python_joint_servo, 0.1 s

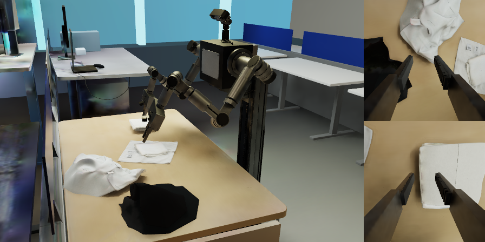R joints 119 -80 -89 -102 5 116 1, 473 -370 107, 25 -8 -97, -7 -100 7, 33. L joints -130 -79 115 -98 -31 102 -21, 652 299 249, 37 -25 -89, -25 -95 16, 33. Torso joints 648. Base. Head 0 50. Camera 1030 1715 862, -35 -87 -34, -93 37 0
right.servo_j([2.069, -1.399, -1.548, -1.780, 0.086, 2.028, 0.024])
right.gripper.move(0.033)
left.servo_j([-2.276, -1.387, 2.015, -1.702, -0.534, 1.775, -0.375])
left.gripper.move(0.033)
torso.move(0.648)
base.move(0.000, 0.000, 0.000)
head.move(0.000, 0.871)

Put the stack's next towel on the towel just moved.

right.servo_j([2.044, -1.399, -1.554, -1.739, 0.087, 1.952, 0.024])
